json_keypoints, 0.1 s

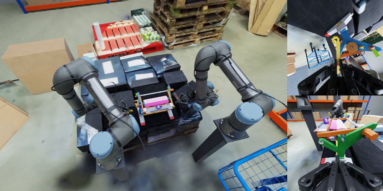R 367 -183 116, 0 87 -50, 100 0 0, 0. L 326 236 196, -30 -86 -41, 81 -45 37, 12. Camera -264 245 1146, 59 -12 -79, -22 -98 -1
{"right": {"points": [366.7, -286.4, 176.7, 356.7, -182.6, 116.5, 376.8, -182.6, 116.5]}, "left": {"points": [361.0, 339.4, 244.5, 338.4, 228.5, 201.7, 312.6, 242.9, 189.7]}}

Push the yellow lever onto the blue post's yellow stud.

{"right": {"points": [366.6, -286.4, 176.5, 356.7, -182.6, 116.4, 376.7, -182.6, 116.4]}, "left": {"points": [391.8, 341.0, 257.1, 380.1, 222.2, 241.0, 361.0, 226.4, 236.5]}}
